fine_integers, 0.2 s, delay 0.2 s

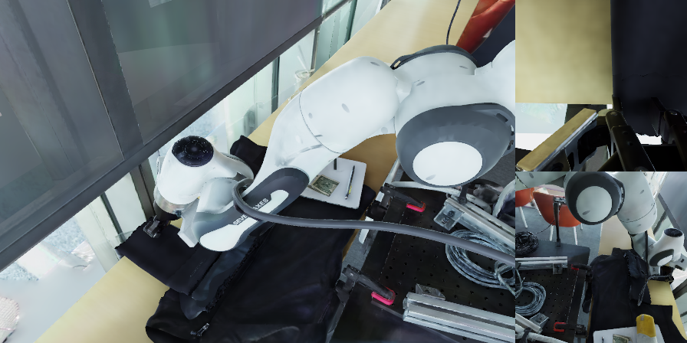R 795 234 37, 43 4 -90, -8 100 1, 30. Camera 298 551 747, 40 -60 -69, -83 -55 0
79494,23433,3676,-1044,26983,307,3021

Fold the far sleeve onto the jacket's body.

74838,23118,15237,-1008,27105,246,31
